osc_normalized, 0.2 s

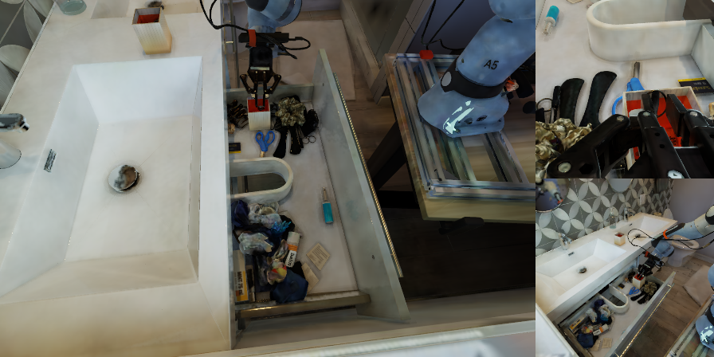R 523 -57 -160, -3 88 -48, 100 3 -1, 16. Camera 473 512 435, 2 -45 -89, -100 -5 0

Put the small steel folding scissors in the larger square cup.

[0.002, 0.002, 0.005, 0.000, 0.000, 0.000, 1.00]
